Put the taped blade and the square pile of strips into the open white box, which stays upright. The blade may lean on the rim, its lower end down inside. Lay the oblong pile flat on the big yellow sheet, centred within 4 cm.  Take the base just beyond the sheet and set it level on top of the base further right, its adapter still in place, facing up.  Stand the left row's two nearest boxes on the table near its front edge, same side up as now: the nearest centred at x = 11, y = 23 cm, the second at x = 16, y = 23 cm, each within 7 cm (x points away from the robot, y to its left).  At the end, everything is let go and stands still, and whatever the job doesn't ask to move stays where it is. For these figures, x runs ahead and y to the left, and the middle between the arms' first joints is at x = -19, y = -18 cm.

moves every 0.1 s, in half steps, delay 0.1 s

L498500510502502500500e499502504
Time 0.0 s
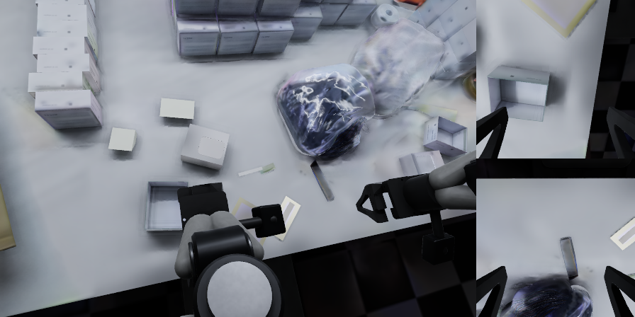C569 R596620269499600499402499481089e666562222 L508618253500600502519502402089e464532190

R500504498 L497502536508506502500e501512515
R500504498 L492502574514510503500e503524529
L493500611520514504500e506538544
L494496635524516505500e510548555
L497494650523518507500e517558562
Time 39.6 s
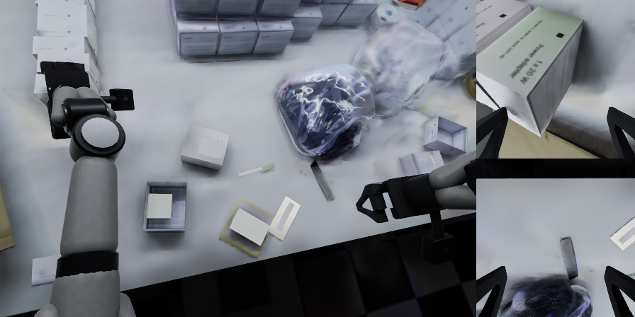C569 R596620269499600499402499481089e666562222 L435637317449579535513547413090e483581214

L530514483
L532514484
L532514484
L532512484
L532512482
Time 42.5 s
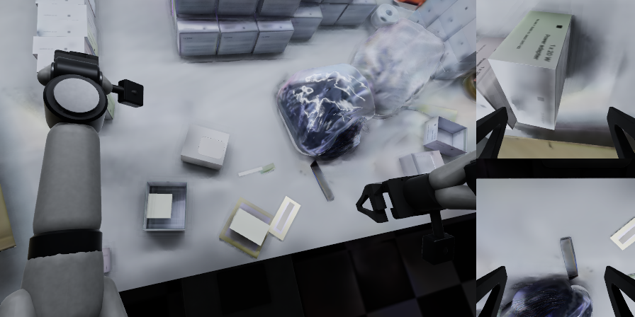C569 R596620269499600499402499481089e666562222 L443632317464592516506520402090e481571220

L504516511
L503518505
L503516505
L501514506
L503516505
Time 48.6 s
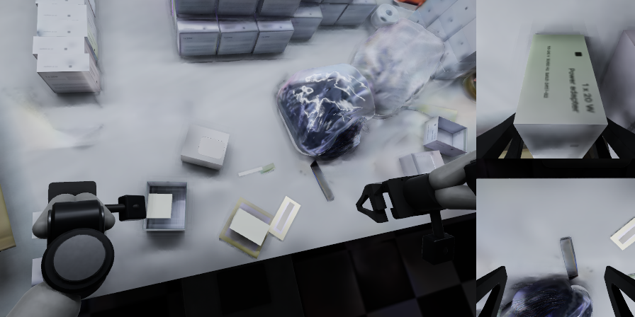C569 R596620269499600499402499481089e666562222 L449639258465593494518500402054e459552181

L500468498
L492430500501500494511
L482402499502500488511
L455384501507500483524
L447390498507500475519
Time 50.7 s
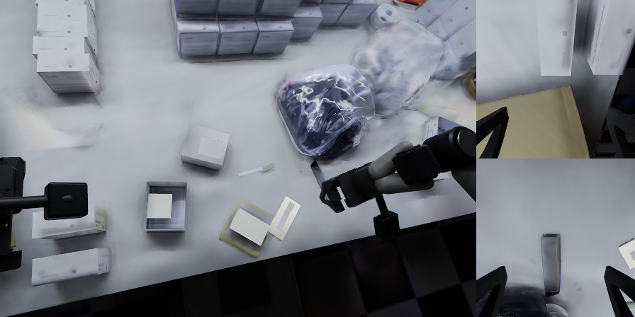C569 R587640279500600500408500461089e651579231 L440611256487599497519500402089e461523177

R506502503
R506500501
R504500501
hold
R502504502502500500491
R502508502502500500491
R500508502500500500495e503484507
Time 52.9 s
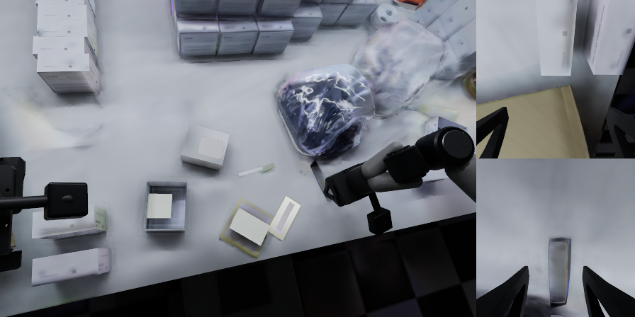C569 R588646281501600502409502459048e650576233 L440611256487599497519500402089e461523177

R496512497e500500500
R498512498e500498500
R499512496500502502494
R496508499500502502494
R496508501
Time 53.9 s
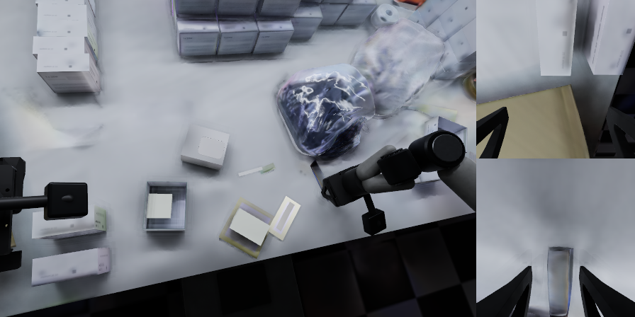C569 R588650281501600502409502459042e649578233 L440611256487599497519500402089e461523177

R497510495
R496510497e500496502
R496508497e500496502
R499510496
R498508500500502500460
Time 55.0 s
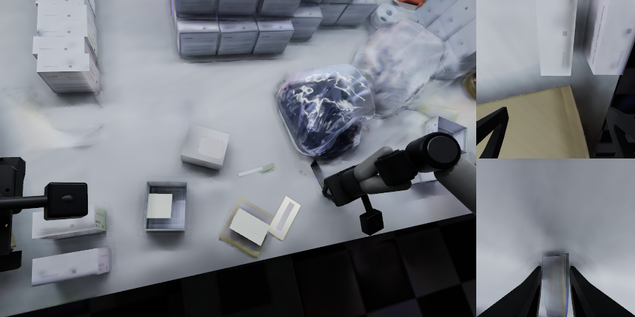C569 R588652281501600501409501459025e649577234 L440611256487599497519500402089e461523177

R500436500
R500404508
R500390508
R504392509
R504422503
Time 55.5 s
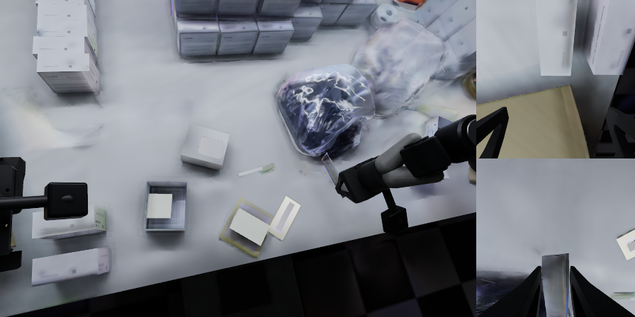C569 R587633280500600500409500458025e653565236 L440611256487599497519500402089e461523177

R503446505
R500476500
R499494496
R499502496
R499502496
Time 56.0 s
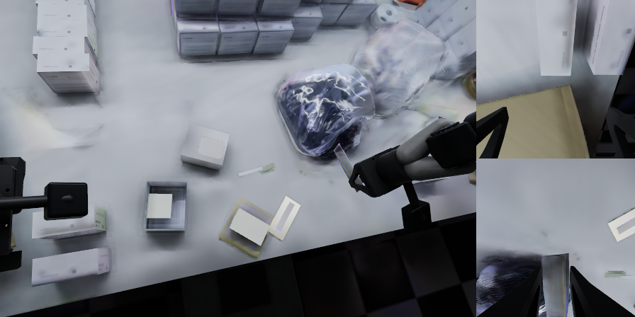C569 R588624281501600501409501458025e655556238 L440611256487599497519500402089e461523177

R496500497
hold
R498500498
R498500498
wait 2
R490504498500502502490e498506502
R464512499497506506490e486520508
R427524498493512513490e468540516
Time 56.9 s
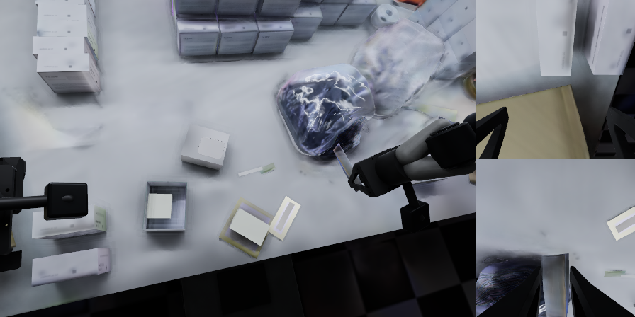C569 R586624281500600501408500460025e654558238 L440611256487599497519500402089e461523177

R387532494488518518490e451562523
R360536489484524521490e432574524
R335532480479524524490e416578524
R319524469477524524490e402578522
R310510461475526522490e391572516
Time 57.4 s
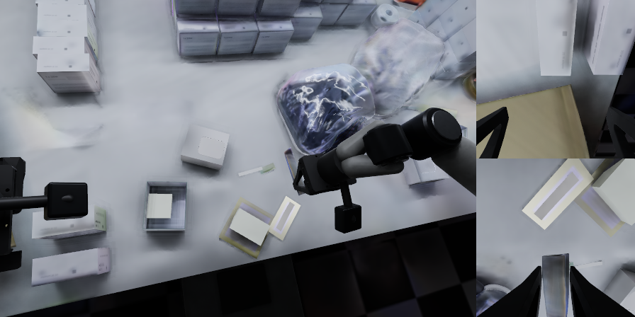C569 R555631278482598490404480479025e639572243 L440611256487599497519500402089e461523177

R307496453474524519490e384564510
R316484448472522517490e381552504
R331476445473518515490e386540498
R352468445475514512490e397528494
R379466450480512508490e414516494
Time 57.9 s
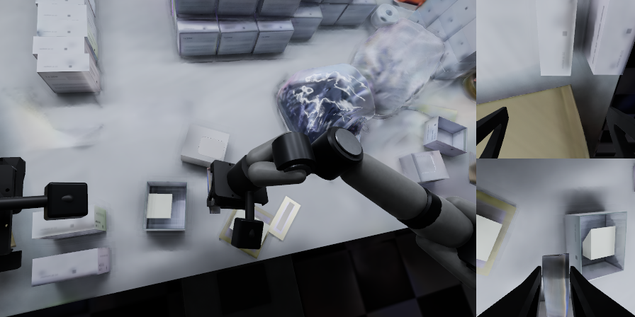C569 R511628266464589472407464506025e613585245 L440611256487599497519500402089e461523177

R410470462485510505490e436508494
R447482478491506502490e460504494
R481498494e484502497
R498506502
R502508502
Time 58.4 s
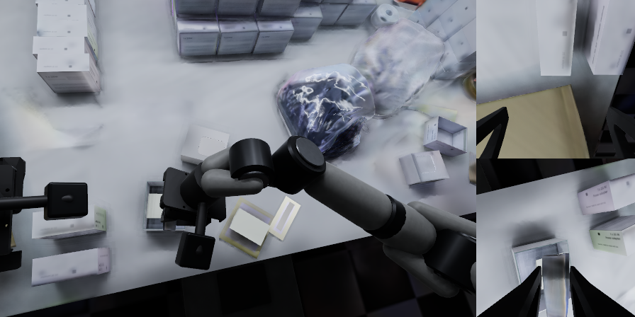C569 R494622259459585466409461514025e600587244 L440611256487599497519500402089e461523177

R502506502
R502506502
R502506502
R502506502
hold
hold
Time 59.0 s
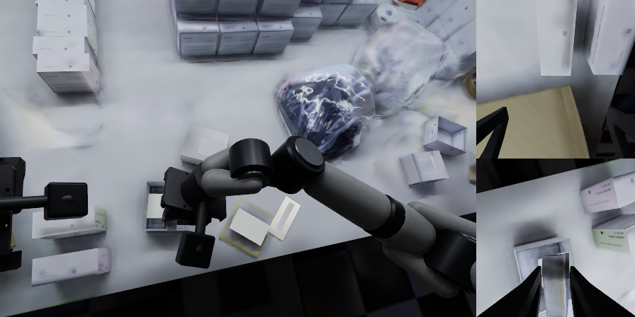C569 R495623259459585466409462515025e600587244 L440611256487599497519500402089e461523177

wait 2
R502502498489498502490
R506504499477498502490
R506502501482498501490e497480516
R500500498482498501490e494472521
R500496500477496502490
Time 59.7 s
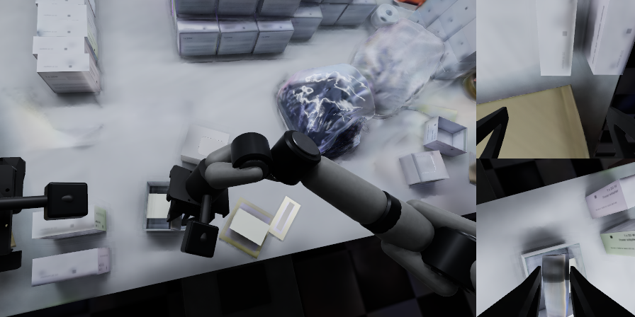C569 R496626258461581455408466519025e600587245 L440611256487599497519500402089e461523177

R500496508477498502490
R502498502487498502490
R498496498493498503490e499474516
R502498500495498503490e502470519
R503500507498500502490
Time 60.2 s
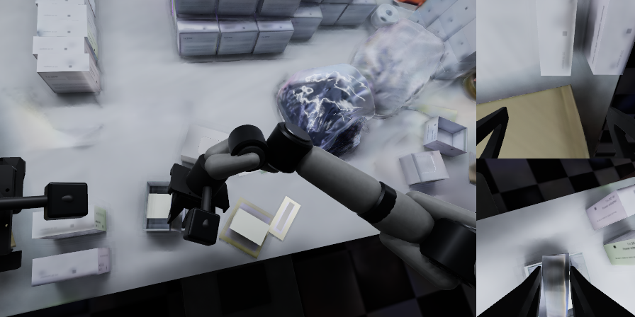C569 R497627258462573444408469522025e597583247 L440611256487599497519500402089e461523177

R502500509
R501500504
R503500507e504480511
R503502507e504478513
R504504509
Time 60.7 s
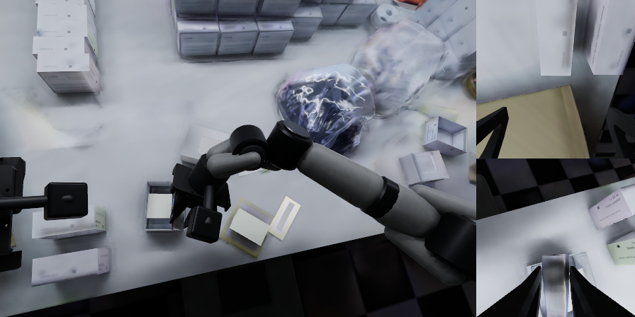C569 R498629258462572443408469522025e597580249 L440611256487599497519500402089e461523177

R499500506
R497502504
R498504502
R497504504
R495504503e495486505
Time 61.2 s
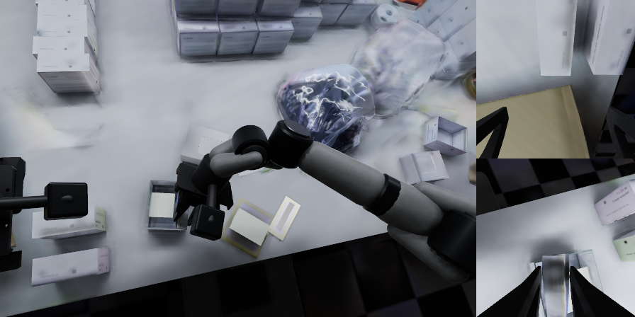C569 R499631259462573443407470522025e598579249 L440611256487599497519500402089e461523177

R495504503e495486507
R498502502
R493496505
R493500503
R493502505
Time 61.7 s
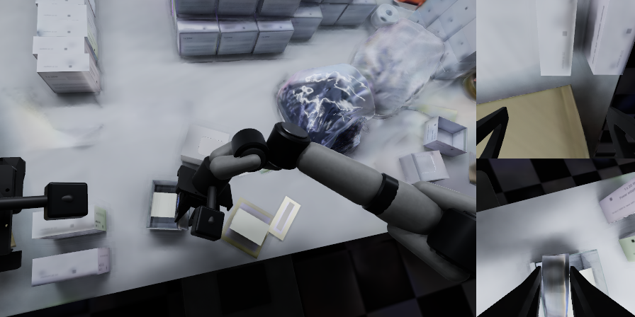C569 R499634259462573443407470522025e597578250 L440611256487599497519500402089e461523177

R493502503
R493502503
R493502503
R495504503
R495504503
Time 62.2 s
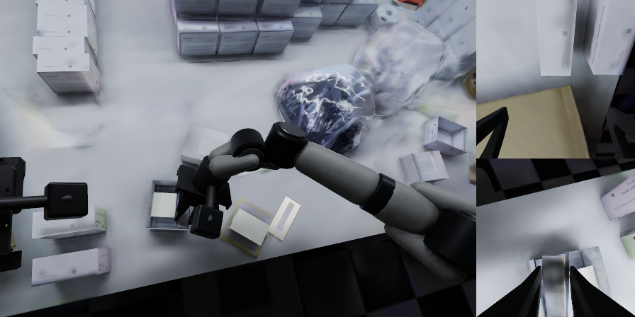C569 R499636260462573443407470522025e595578250 L440611256487599497519500402089e461523177

R494502501
R494502501
R494504501
R496506501
R500500500500500500490
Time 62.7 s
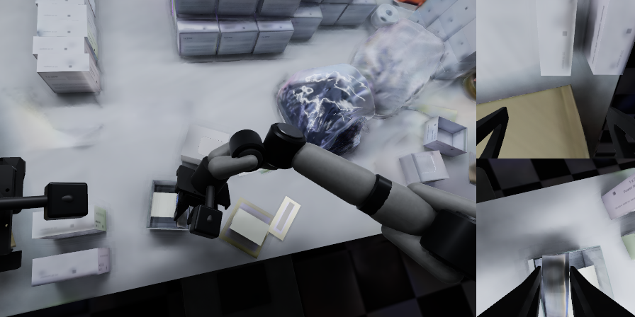C569 R499637260462573443408469522025e594578249 L440611256487599497519500402089e461523177

R500500500
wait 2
R498498500500500500514
R500500500500500500510
R500500500500500500509
hold
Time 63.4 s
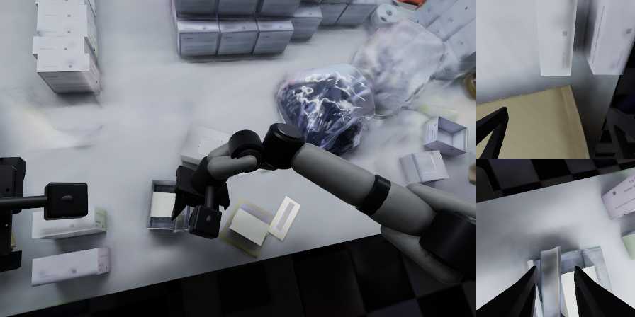C569 R499637260462573443408469522033e594578249 L440611256487599497519500402089e461523177

hold
hold
R500484500
R502470500
R509438506500500502539
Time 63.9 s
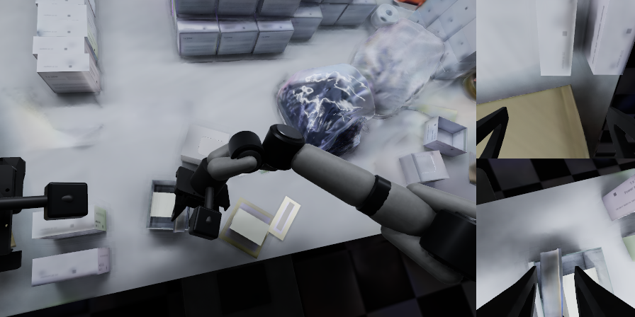C569 R499637259462573443407469522033e595578249 L440611256487599497519500402089e461523177

R518416514502500500539
R519430516502500498540
R516456511502500498524
R509482504500500498513
R506496501e505486507
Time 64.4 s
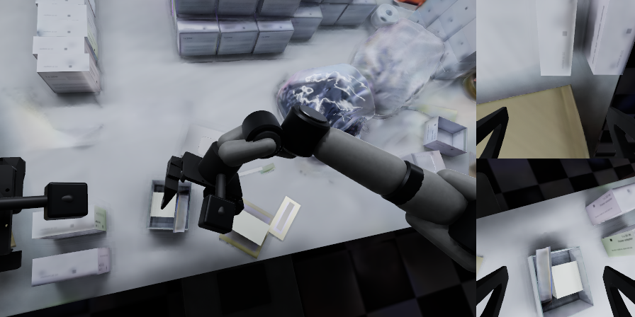C569 R501622262461573444408468522087e601573252 L440611256487599497519500402089e461523177

Re501488504
R499496504
R497494504
R497494504
R499494504
R500496502
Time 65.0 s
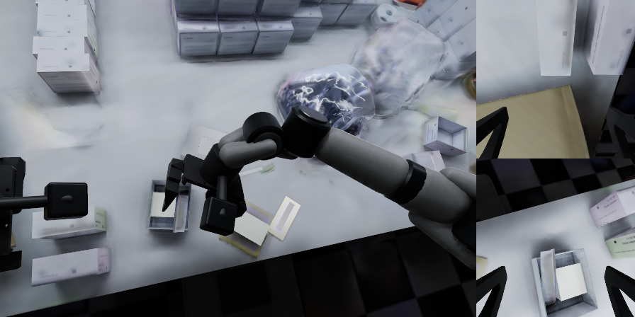C569 R502622261463573443407470522089e602572253 L440611256487599497519500402089e461523177

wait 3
R498498502e500500500
R491496506498508502500e500500500
R481494513494516501500e500500500
R474492519492524500500e498500500
R468490526490530500500e496502499
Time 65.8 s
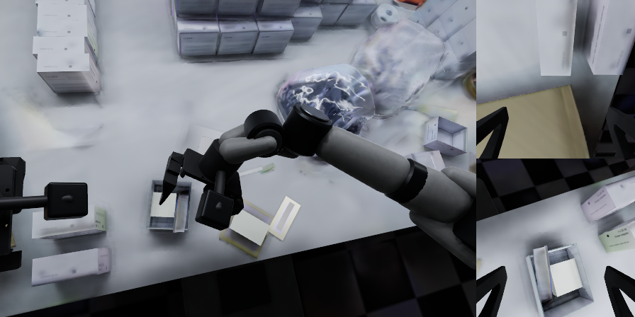C569 R500621263457571444410470530089e602572253 L440611256487599497519500402089e461523177

R465488536488536500500e496502499
R461490541486542499500e494502499
R463492546486546497500e494502499
R468496551487548495500e494502499
R473498558487552495500e494502499
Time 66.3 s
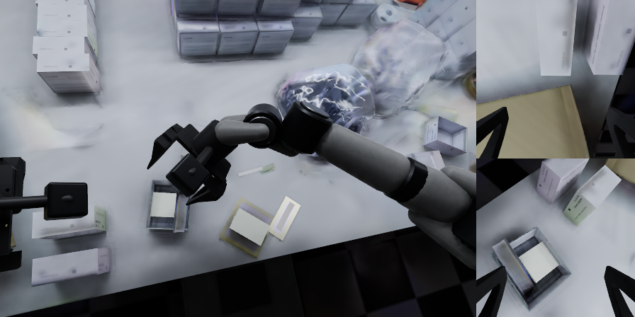C569 R492619275440567457427476564089e601572253 L440611256487599497519500402089e461523177

R482506560487554491500e494502499
R494512562488552489500e494502499
R503518560488552488500e492502498
R514524556489552484500e492502498
R523528547489548482500e494504499
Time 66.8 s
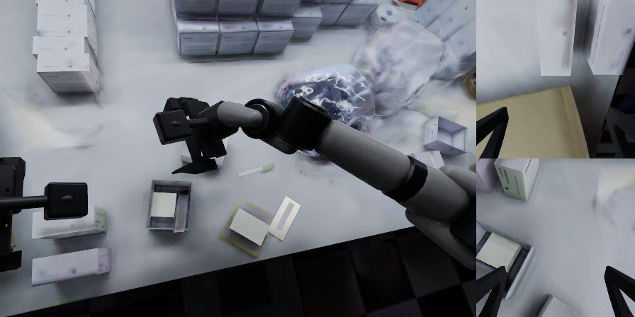C569 R491622292431570482465489593089e600572253 L440611256487599497519500402089e461523177

R529526540492546480500e494504499
R537526532494542478500e494504499
R539526522494536480500e494504499
R542524516494532480500e496502499
R543524510494528478500e494502499
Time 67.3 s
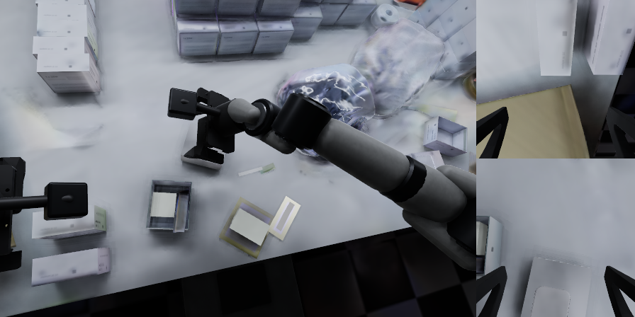C569 R501629303443582504503498600089e599572253 L440611256487599497519500402089e461523177

R536518505495522483500e494504499
R526510501496518487500e496504499
R521508498498512489500e496502499
R511506496497506493500e496502499
R501502494e498502500
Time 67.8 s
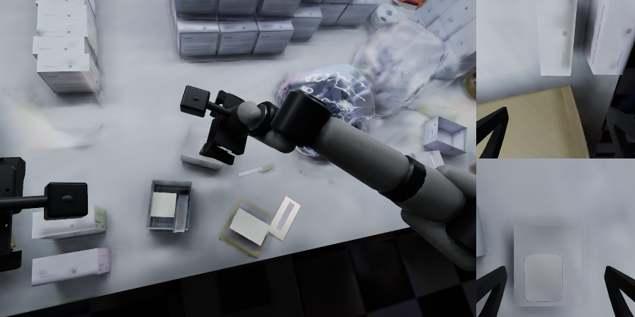C569 R510633305456589510520499598089e598572253 L440611256487599497519500402089e461523177

R497502495
R499502496
hold
R498502498
R499504496
R499502496
hold
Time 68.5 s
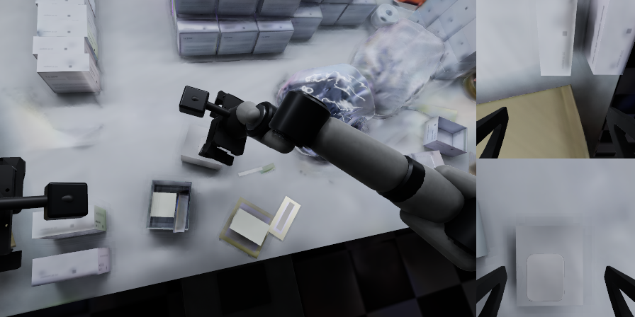C569 R510633304456589510520499598089e598572253 L440611256487599497519500402089e461523177

hold
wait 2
R499510496
R495522493
R495530493
R495532495502498500500
